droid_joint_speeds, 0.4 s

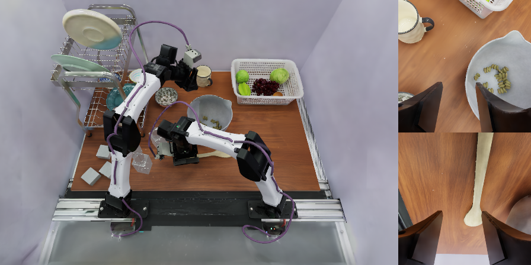R joints 61 121 104 -72 1 -38, 205 21 94, 1 0 -100, 99 16 1, 54. L joints -22 125 124 -41 28 15, 500 27 218, 43 -68 -59, -79 -60 13, 44. Camera -160 5 965, 48 -1 -88, 0 -100 1

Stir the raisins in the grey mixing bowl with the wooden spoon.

done
